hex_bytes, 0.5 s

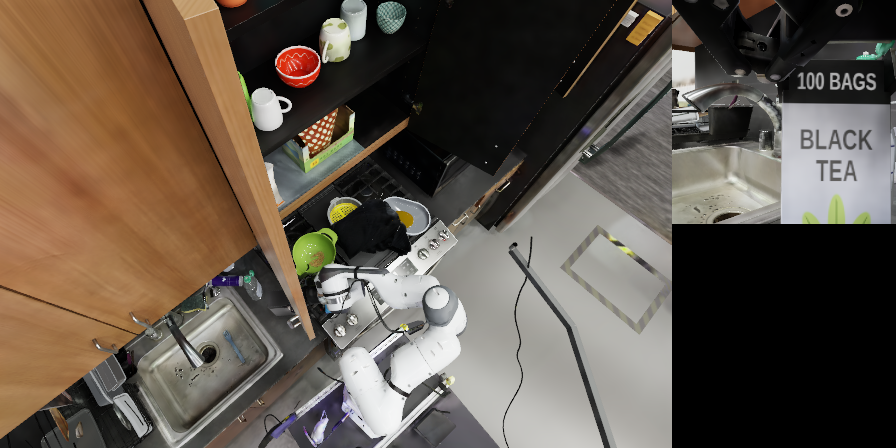R -212 1515 393, -92 39 -2, -2 -1 100, 63. Camera 1817, 0 90 44, 100 0 0

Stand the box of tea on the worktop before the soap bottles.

7FE8047F4802803802BE0
